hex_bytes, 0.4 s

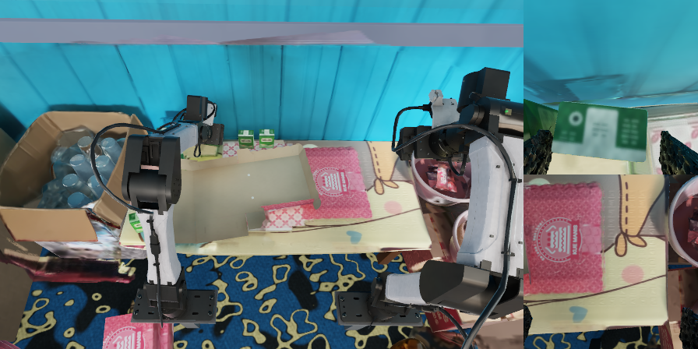R 363 536 421, 2 88 47, 100 0 -3, 94. L -165 788 683, 7 77 64, 99 0 -11, 68. Camera 854, 1 83 55, 100 -1 0

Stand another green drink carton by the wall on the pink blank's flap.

8008008008008008000007FF7FB7FB8088058038DB
